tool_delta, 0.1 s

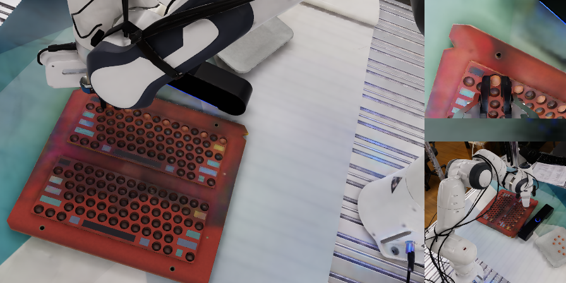R -81 700 455, 0 100 0, 98 0 19, 14. Camera 733, 15 87 48, 98 -18 0

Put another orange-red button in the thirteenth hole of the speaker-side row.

R501498496500500502496
